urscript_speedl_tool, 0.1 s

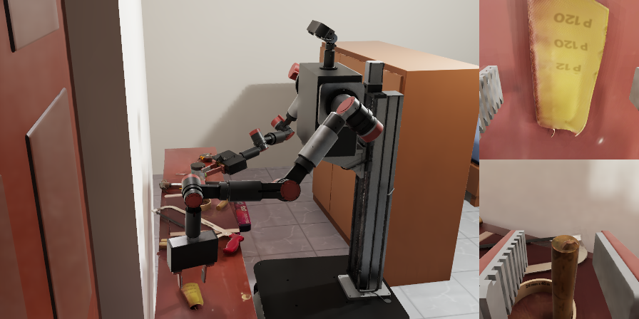R -139 748 1899, -83 18 -53, -54 -1 84, 34. L -142 837 1237, -6 99 15, 92 0 39, 66. Camera 889, 0 34 94, 100 0 0

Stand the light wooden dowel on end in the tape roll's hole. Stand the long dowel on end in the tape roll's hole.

speedl(in_tool([0.024, 0.023, 0.011, -0.09, -0.04, 0.13]), a=5) # right
rq_move(130) # right
speedl(in_tool([0.000, 0.000, 0.000, 0.00, 0.00, 0.00]), a=5) # left
rq_move(16) # left
